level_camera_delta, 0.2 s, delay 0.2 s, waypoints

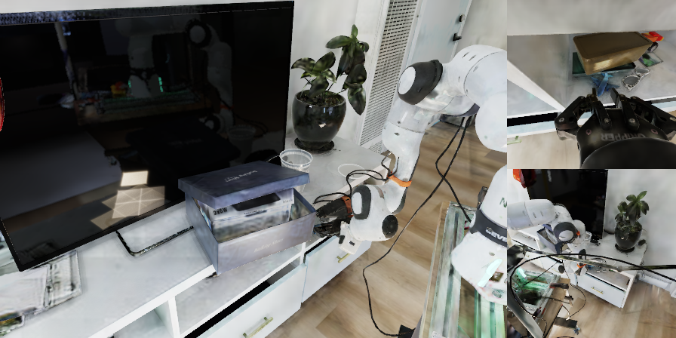R 280 866 1004, -44 60 67, 83 -1 55, 39. Camera 707, 1 52 86, 100 -3 0

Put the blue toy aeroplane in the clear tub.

R490521513501499502501
